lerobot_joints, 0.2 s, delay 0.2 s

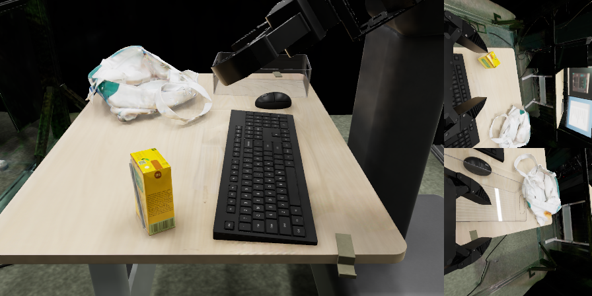R joints 17 -92 63 -144 -64 -27 -57, 219 -291 114, 67 -2 -75, -10 -99 -6, 75. L joints 23 14 31 -152 4 71 -42, 371 334 221, 78 -24 -57, -27 -96 3, 94. Camera 370 847 378, 0 -88 -47, -100 0 0
{"right_j1.pos": 17.2, "right_j2.pos": -91.7, "right_j3.pos": 62.7, "right_j4.pos": -143.9, "right_j5.pos": -64.3, "right_j6.pos": -27.1, "right_j7.pos": -56.6, "right_grip.pos": 80, "left_j1.pos": 23.2, "left_j2.pos": 14.2, "left_j3.pos": 31.0, "left_j4.pos": -152.4, "left_j5.pos": 4.1, "left_j6.pos": 71.0, "left_j7.pos": -41.6, "left_grip.pos": 100}

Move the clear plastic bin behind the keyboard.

{"right_j1.pos": 15.6, "right_j2.pos": -84.3, "right_j3.pos": 61.3, "right_j4.pos": -136.8, "right_j5.pos": -65.3, "right_j6.pos": -23.2, "right_j7.pos": -54.0, "right_grip.pos": 42, "left_j1.pos": 23.2, "left_j2.pos": 14.2, "left_j3.pos": 31.0, "left_j4.pos": -152.4, "left_j5.pos": 4.1, "left_j6.pos": 71.0, "left_j7.pos": -41.6, "left_grip.pos": 100}
